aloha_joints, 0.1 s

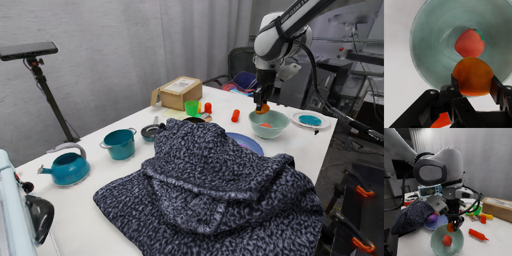R joints 14 20 -32 -117 13 132 -23, 559 -168 131, -3 0 -100, 4 100 0, 42. Camera 297 569 500, 57 -62 -54, -75 -66 -4
[0.241, 0.347, -0.553, -2.042, 0.230, 2.310, -0.399, 0.48]

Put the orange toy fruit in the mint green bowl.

[0.225, 0.427, -0.529, -2.068, 0.322, 2.429, -0.403, 0.02]
